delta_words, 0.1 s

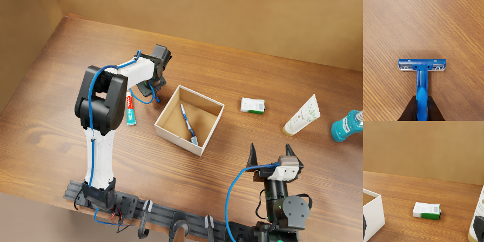R 252 637 206, 5 2 100, 100 -5 -5, 97. L -134 816 519, -22 93 29, 81 1 58, 10. Camera 832, 0 91 42, 100 0 0

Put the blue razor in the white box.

R right 0 L right 1 up 3 away 2 close 5
